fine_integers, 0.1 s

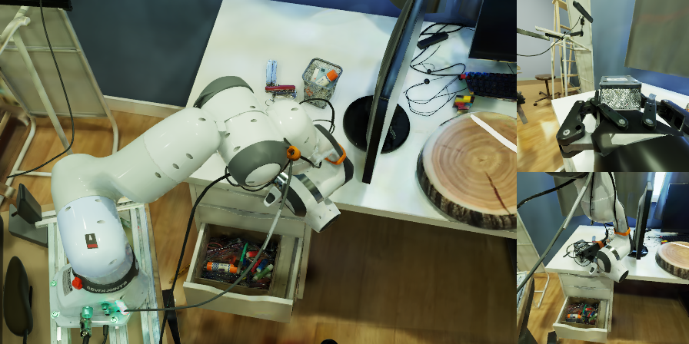R 374 369 99, -43 90 0, 90 43 13, 79. Camera 183 -659 1476, 12 55 -83, 98 -21 0
37351,36903,9943,-7915,-14580,-9763,7929

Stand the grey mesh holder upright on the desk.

37301,36261,12580,-7560,-14811,-10131,3965
